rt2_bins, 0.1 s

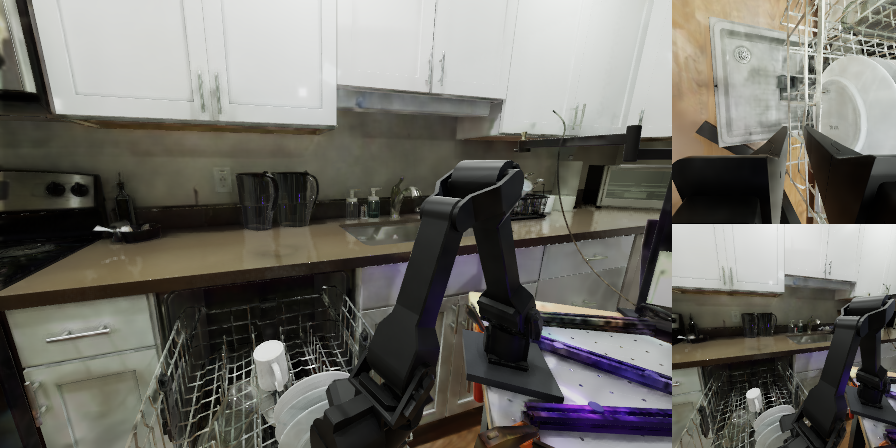R 237 229 -158, 38 -13 -92, 59 -73 35, 15. Camera 137 533 301, 36 -91 -22, -93 -36 0

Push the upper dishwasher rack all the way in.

0 128 127 123 128 127 128 255
